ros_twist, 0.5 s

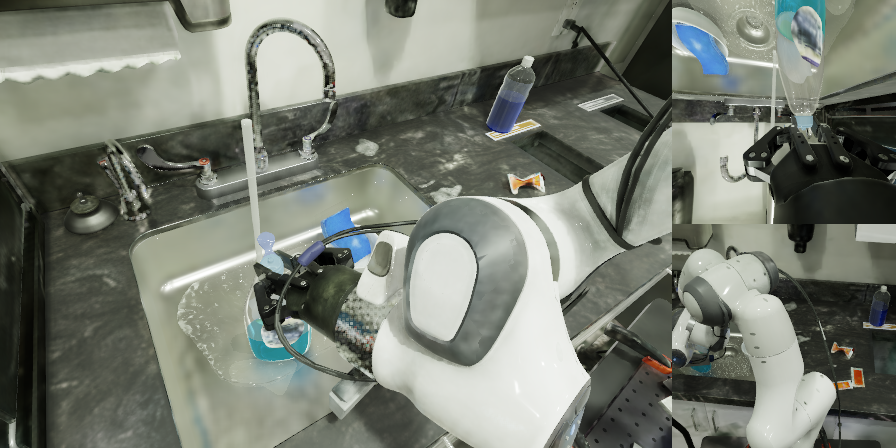R 529 398 83, 90 14 -41, -15 99 0, 31. Camera 257 530 467, 54 -46 -71, -58 -81 8

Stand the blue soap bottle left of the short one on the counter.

twist: {linear: {x: 0.007, y: -0.065, z: 0.155}, angular: {x: 0.00, y: 0.00, z: -0.09}}
gripper: {position: 0.000}
